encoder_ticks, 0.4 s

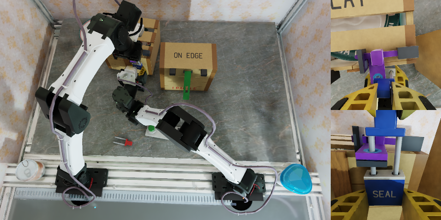R joints 58 152 102 53 71 -6, 443 107 96, 97 -23 0, -23 -97 6, 37. L joints -21 124 128 -75 -3 -10, 446 111 185, 31 -8 -95, -22 -97 1, 15. Camera 10 -29 844, 32 2 -95, 3 -100 -1
2704,3782,3207,2649,2857,1978,37,1808,3464,3504,1196,2018,1937,15

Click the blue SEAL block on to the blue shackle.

2704,3782,3207,2656,2856,1975,0,1808,3461,3504,1196,2018,1937,0
